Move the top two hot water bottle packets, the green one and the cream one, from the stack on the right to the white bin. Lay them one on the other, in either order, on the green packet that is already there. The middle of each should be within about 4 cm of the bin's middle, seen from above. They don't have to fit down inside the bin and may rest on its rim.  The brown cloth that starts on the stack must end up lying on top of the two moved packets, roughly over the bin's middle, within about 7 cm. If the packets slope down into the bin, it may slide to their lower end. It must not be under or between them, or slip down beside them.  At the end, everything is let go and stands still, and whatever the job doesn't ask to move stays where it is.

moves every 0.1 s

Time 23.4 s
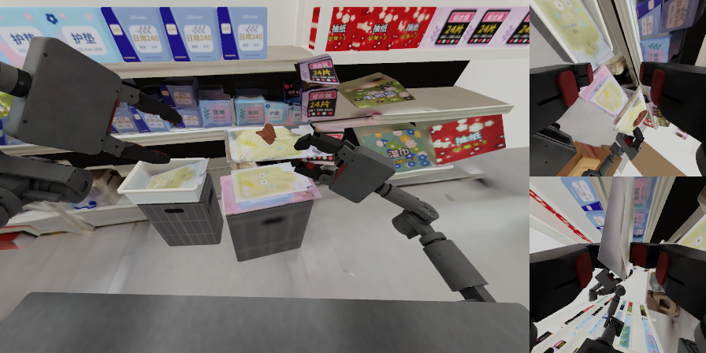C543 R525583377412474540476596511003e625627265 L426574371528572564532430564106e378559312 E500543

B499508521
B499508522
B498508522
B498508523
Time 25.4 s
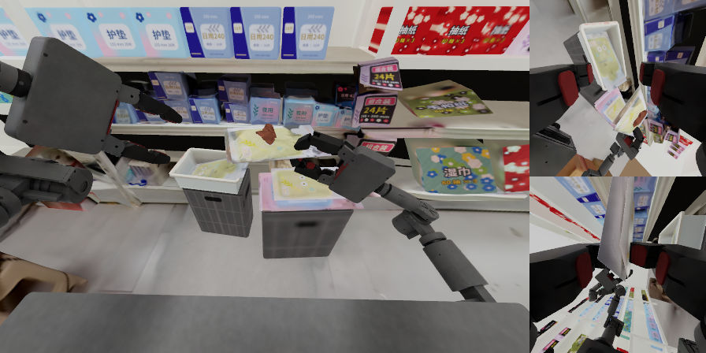C543 R524580379413474541476596511003e622624266 L424571373528572564533430564106e376556315 E500543

B499509523
B499509523
B498509523
B498509523
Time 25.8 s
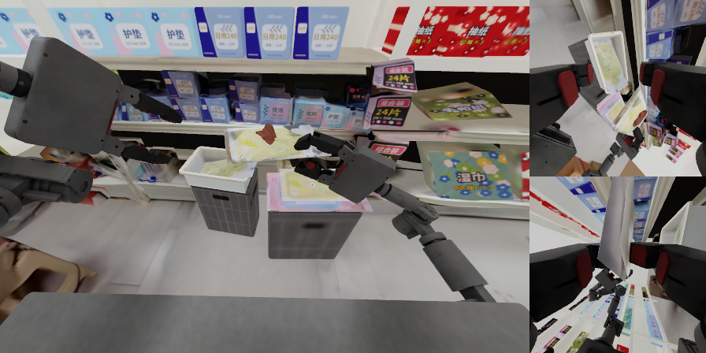C543 R522581379412474540476596511003e621626267 L422573372528572564532430564106e375557314 E500543

B498508523
B498508523
B499508523
B499508523
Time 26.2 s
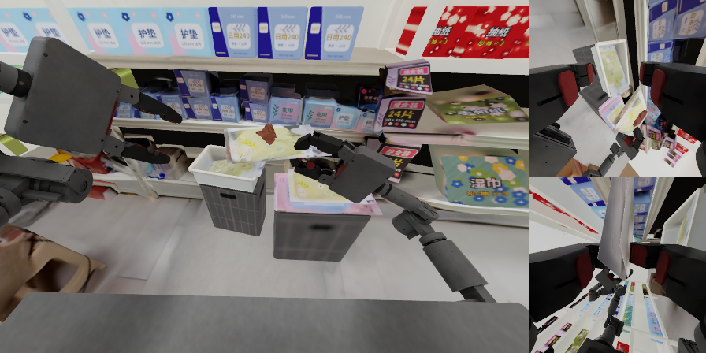C543 R523579380412474541476596511003e622623267 L423570373528572564532430564106e376555315 E500543

B499509523
B499509523
B498509523
B498509523
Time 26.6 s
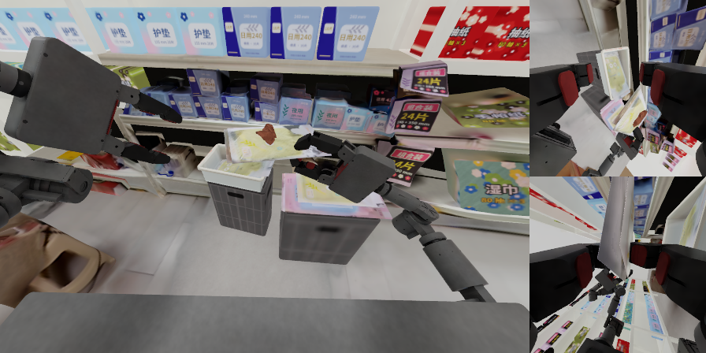C543 R522581377412474540476596511003e622626266 L423573370527572564532430564106e375558311 E500543

B498508523
B499508522
B499508523
B499508523
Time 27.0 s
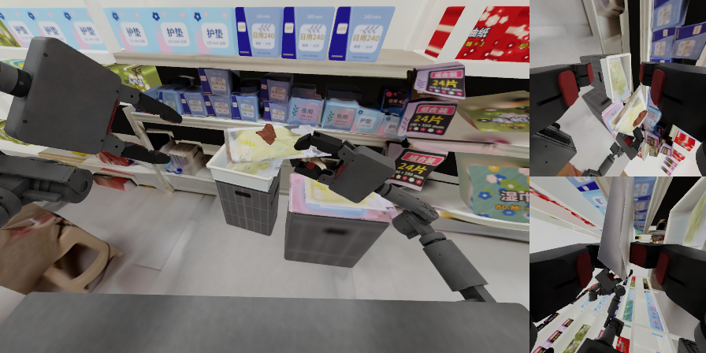C543 R524585377412474540476596511003e623630266 L424577371528572564532430564106e377562312 E500543

B499509523
B499509523
B499507517
B499505511
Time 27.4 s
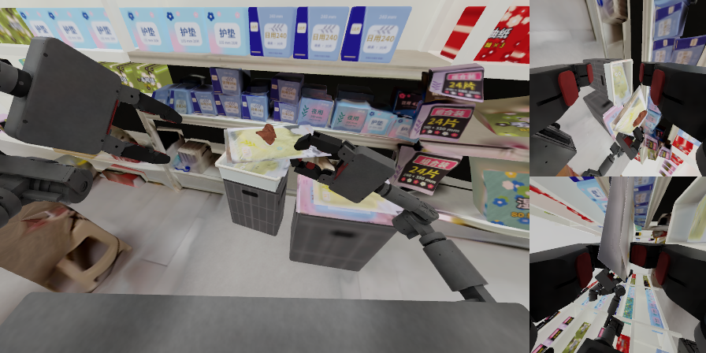C543 R519584378413474541476596511003e617628265 L419575373529572564533430564106e371560315 E500543

B500503507
hold
hold
hold
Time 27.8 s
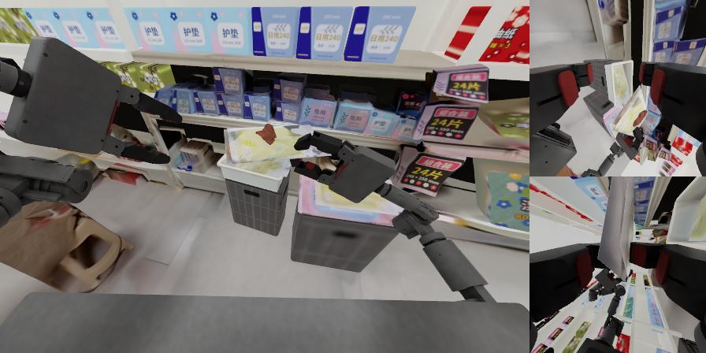C543 R524582376413474541476596511003e622627262 L425573371529572564533430564106e376558313 E500543

hold
R494500498500503501498
R488501497500506501498
R486501497500507500498
R486502497500507500498
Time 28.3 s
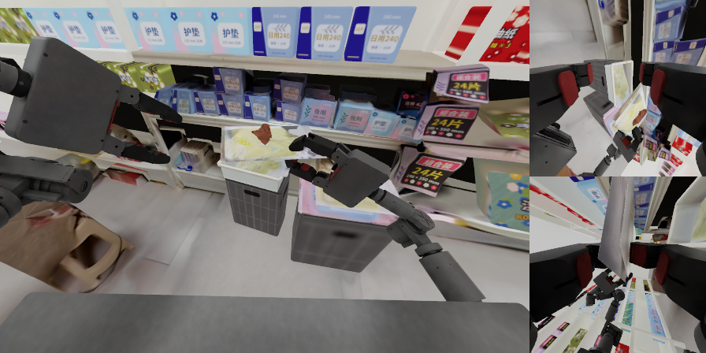C543 R519582375417473548476596513003e618630256 L425573371529572564533430564106e376558313 E500543

R490501498500506500498
R490504498500506500498
R490508499500506500498
R488509498500506500498
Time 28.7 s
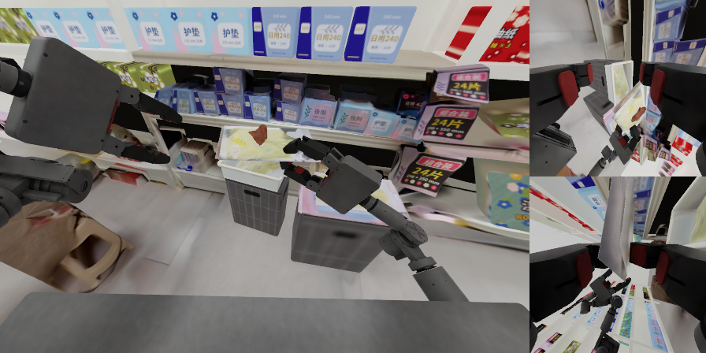C543 R515584375421473556478596515003e612634248 L425573371529572564533430564106e376558313 E500543

R488509499500506500498
R489509499500506500498
R492506499500504500498
R493507499500504500498
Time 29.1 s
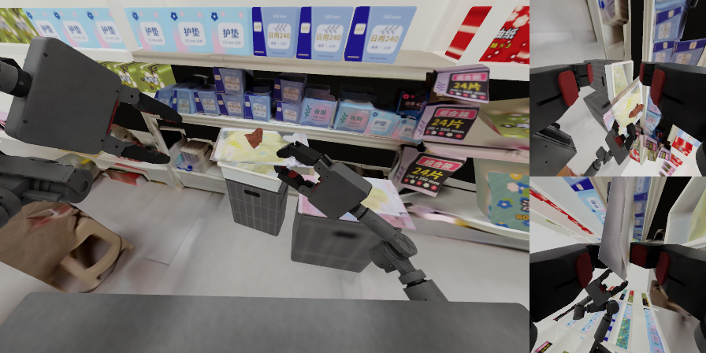C543 R511587374426473561479596517003e604635241 L425573371529572564533430564106e376558313 E500543

R492509499501505500498
R491510499500505500498
R490511499500505500498e484500484
R490510499500505500498
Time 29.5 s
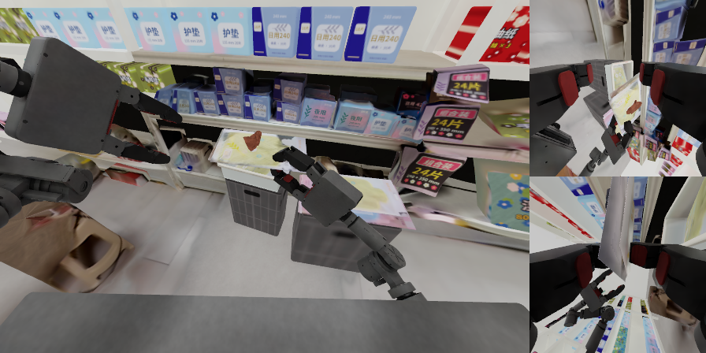C543 R508592375431472567480596519003e596636234 L425573371529572564533430564106e376558313 E500543

R491511500500505500498
R493508500500503500498
R494508499500503500498
R493509499500504500498
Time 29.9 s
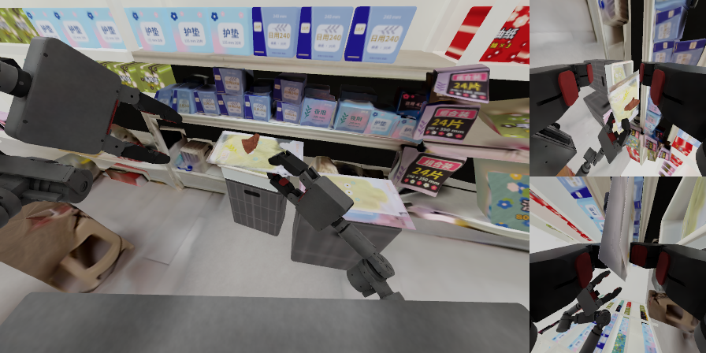C543 R505596375435472570481596520003e588635229 L425573371529572564533430564106e376558313 E500543

R491511499500505500498e486496487
R491511500500505500498e487496488
R492512500500504500498
R492509499500504501498
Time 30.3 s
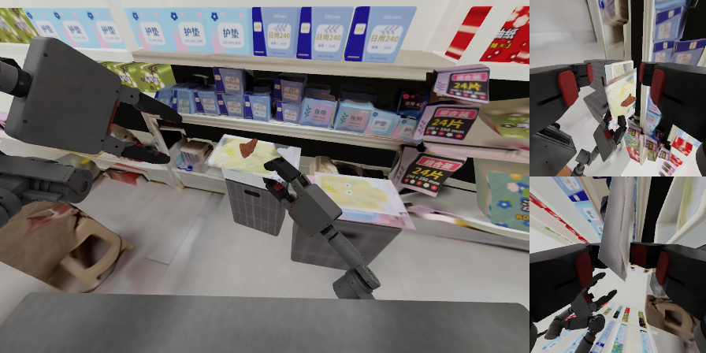C543 R501601375440472575483596522003e581633224 L425573371529572564533430564106e376558313 E500543

R493507499500504501498
R495504500e499499497
R496504500500502500498e502500498
R495505499
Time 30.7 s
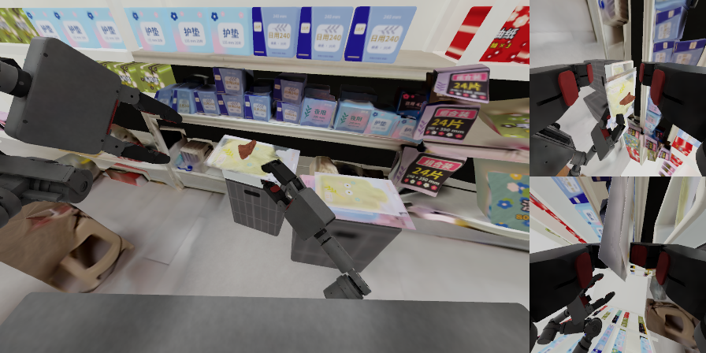C543 R499603375443472577484596523003e578632222 L425573371529572564533430564106e376558313 E500543

R495506500500502500498
R495504499500503500498
R496504499
R496504500500502501498
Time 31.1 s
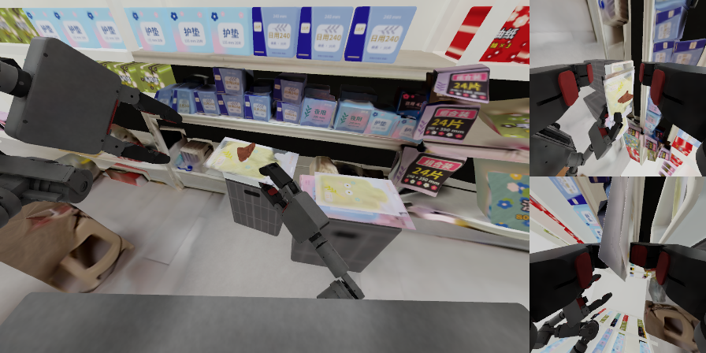C543 R497606375445472579484596523003e576631220 L425573371529572564533430564106e376558313 E500543

R497503500
R498503500500502500498
R497502500
R497502499
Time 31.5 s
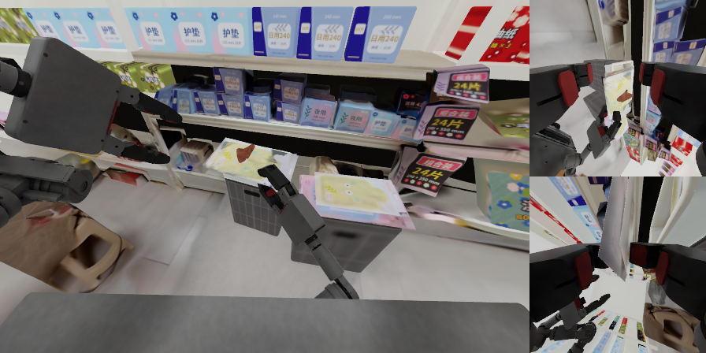C543 R496608375447472580485596523003e576631220 L425573371529572564533430564106e376558313 E500543

R498502499500501500498
R498501500
R498502500
R499501500500501500498
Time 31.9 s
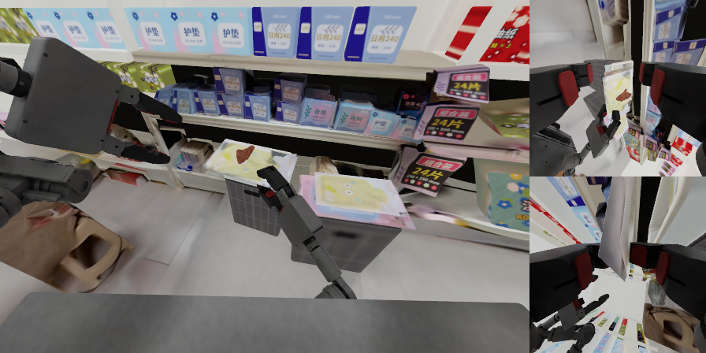C543 R495609375448473581485596523003e576630220 L425573371529572564533430564106e376558313 E500543

R498501499
R498500499
R498500500501501500498
R498501500
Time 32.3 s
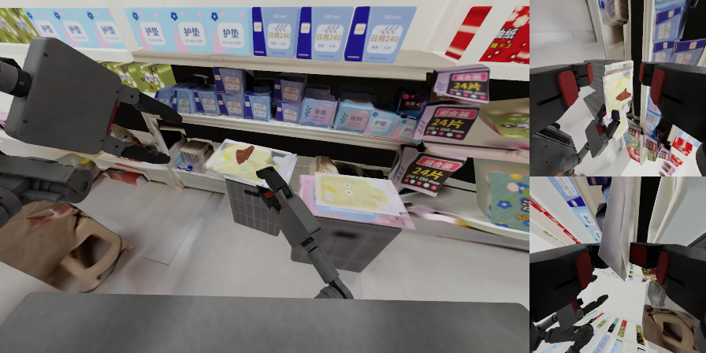C543 R495610375449472581486596524003e576630220 L425573371529572564533430564106e376558313 E500543

R498501499
R499500499500501500498
R499500500
R498501500
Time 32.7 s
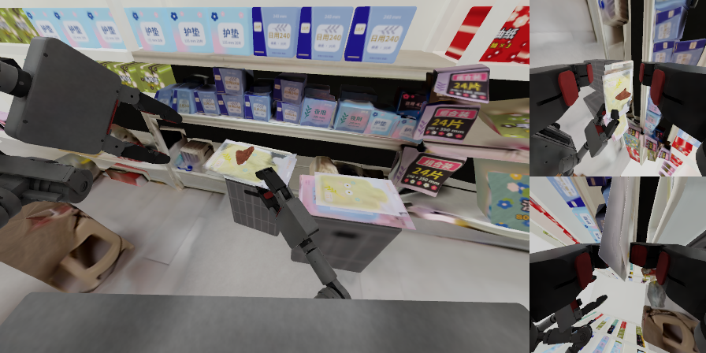C543 R494610375450472582486596524003e576630220 L425573371529572564533430564106e376558313 E500543

R498501499500501500498
hold
hold
hold
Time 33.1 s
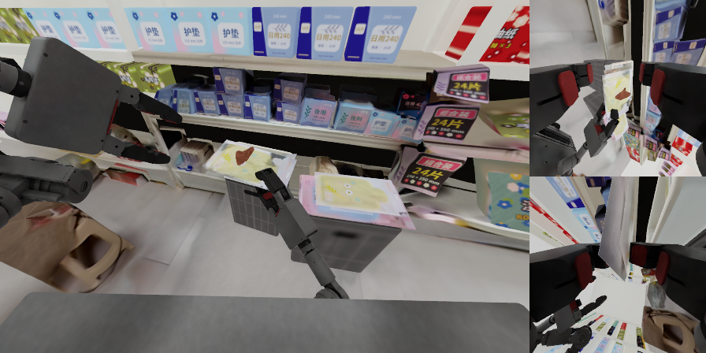C543 R494611374451473583486596524003e575630220 L425573371529572564533430564106e376558313 E500543

hold
hold
hold
R499502503499500499498
R499504506
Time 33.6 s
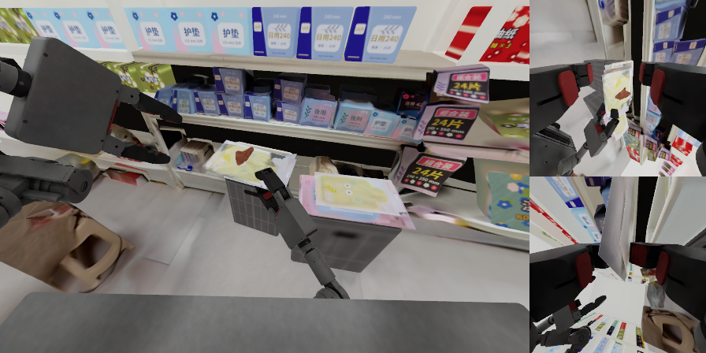C543 R494611375450473583487596523003e575630221 L425573371529572564533430564106e376558313 E500543

R499505507498500499498
R499505506497500498498
R499505505
R500504505498500499498
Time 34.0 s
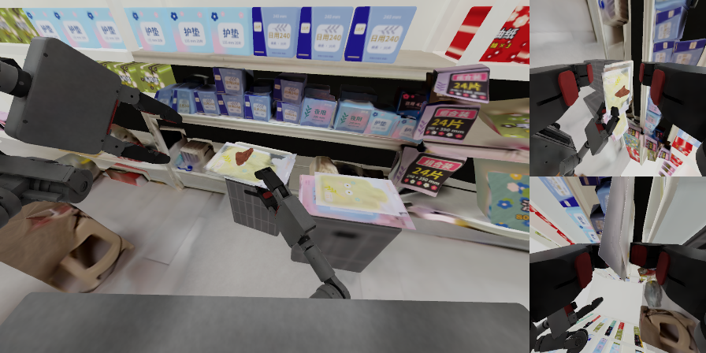C543 R493613378450477583489597520003e576631222 L425573371529572564533430564106e376558313 E500543

R500503504
R499503504499500499498e506502504
R499502503e506502504
R500503501499500499498
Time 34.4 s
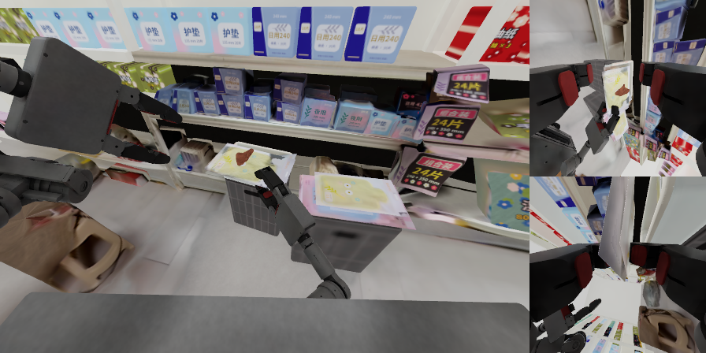C543 R493615379450479584490598518003e577631223 L425573371529572564533430564106e376558313 E500543

R500504500498500499498
R499504500
R500503501499500499498
R500503501
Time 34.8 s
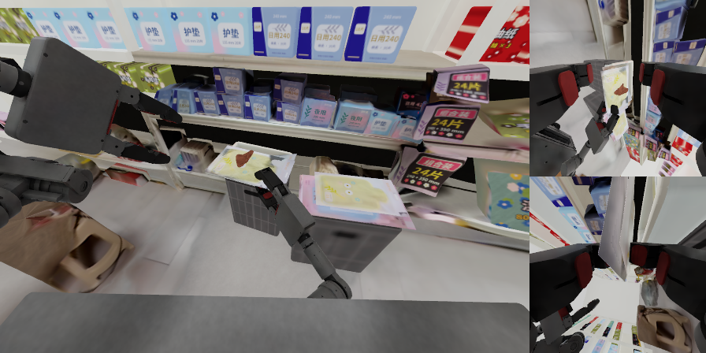C543 R493616379449481584491598517003e577631223 L425573371529572564533430564106e376558313 E500543

R500502500499500499498
R500502500
R500502501499501499498
R499502500498500499498
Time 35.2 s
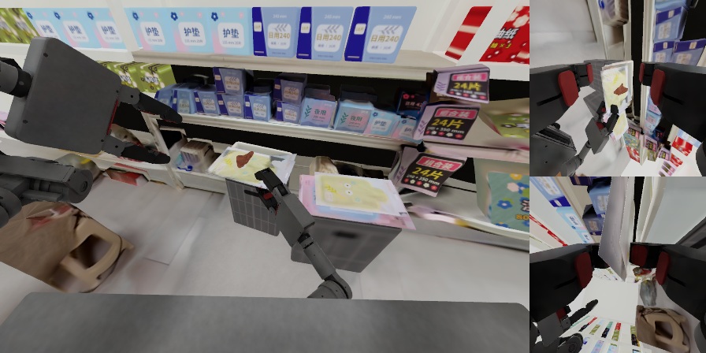C543 R493617380450483585492599515003e576631222 L425573371529572564533430564106e376558313 E500543

R500502500e506501501
R500502500e506502502
R500503501499500499498
R500502501
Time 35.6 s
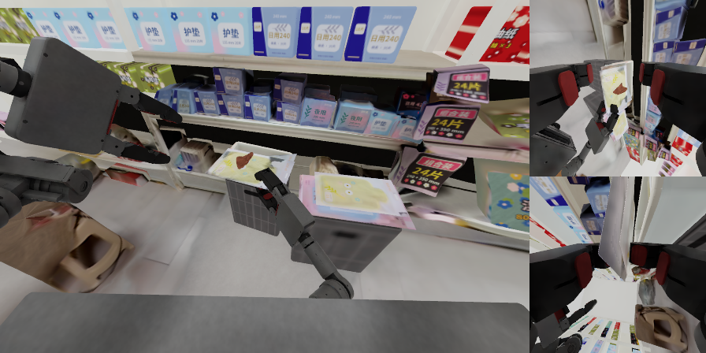C543 R493618380449485585493599513003e577631222 L425573371529572564533430564106e376558313 E500543

R500503500499500499498
R500503500
hold
R500500500499500500540
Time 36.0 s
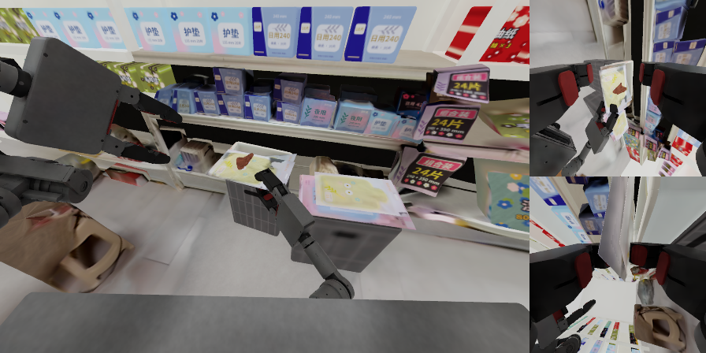C543 R493619380449486585493599513011e577631222 L425573371529572564533430564106e376558313 E500543

R500500500499500500540
R500500500500500500540
R500501500500500500540
R500500500500500500540
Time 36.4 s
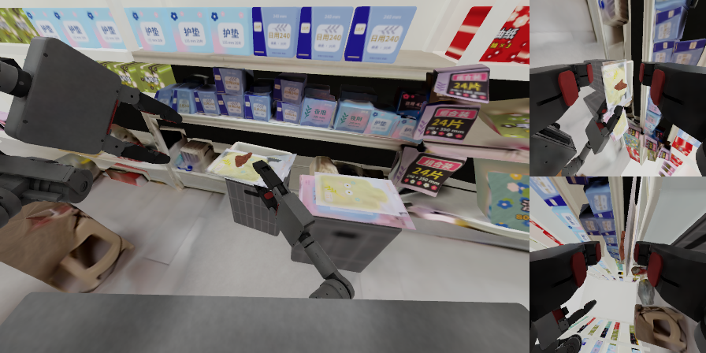C543 R493618380449486585493599513090e577631222 L425573371529572564533430564106e376558313 E500543

R500500500500500500526
R500500500500500500518
hold
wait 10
R494500498499498499500
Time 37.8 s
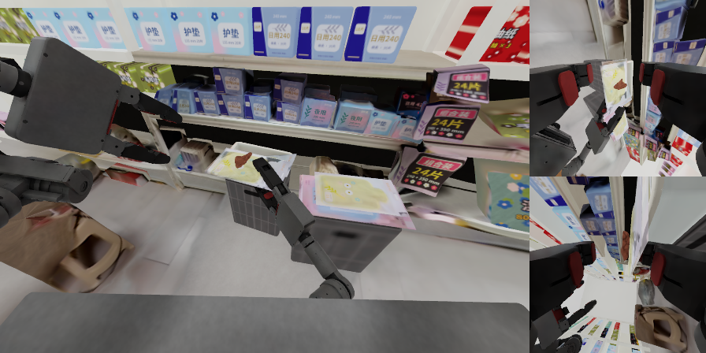C543 R493618380449486585493599513106e578631223 L425573371529572564533430564106e376558313 E500543

R488501495499495499500
R487502495499493499500
R488502495499493499500
R489501496499494499500
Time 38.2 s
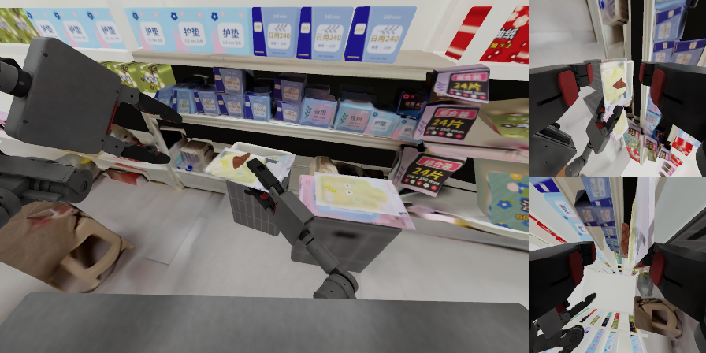C543 R487618378441487580493599511106e584633227 L425573371529572564533430564106e376558313 E500543

R488501495499494499500
R488501495499493500500
R488501495499493500500
R488501495499493499500
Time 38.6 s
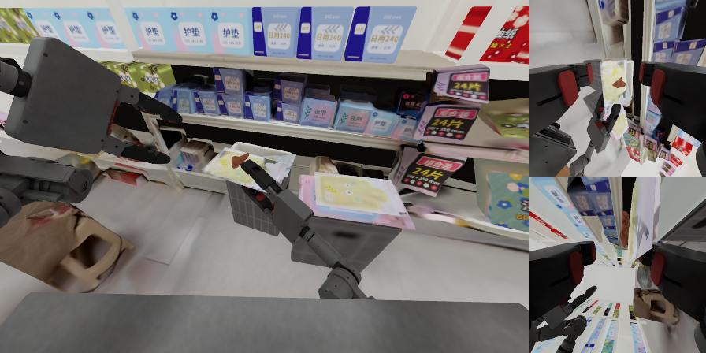C543 R482618376433489574493599509106e592634235 L425573371529572564533430564106e376558313 E500543

R490502496499494499500
R489501496499494499500
R487500496499494499500
R487501495499493499500
